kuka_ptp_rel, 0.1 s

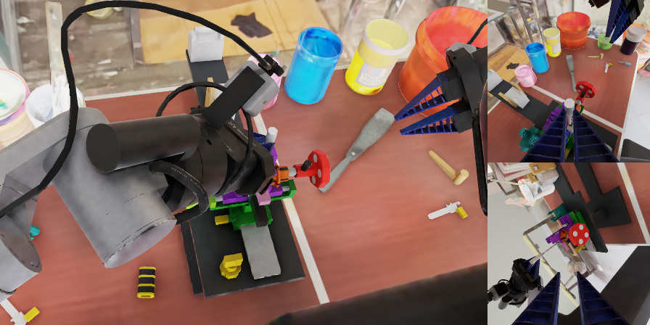R joints -41 -85 38 -90 -146 70 -61, 357 -207 343, 9 82 -57, -48 -46 -74, 25. L joints -37 62 -30 -137 61 49 79, 357 2 350, 40 -76 -51, -88 -47 0, 11. Camera 38 198 856, 49 -26 -83, -28 -95 14

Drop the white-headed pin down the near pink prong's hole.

R: GRIP(24.8)
L: PTP_REL {A1 0.28, A2 -0.01, A3 -0.10, A4 0.12, A5 -0.11, A6 -0.19, A7 0.26}
L: GRIP(0.0)
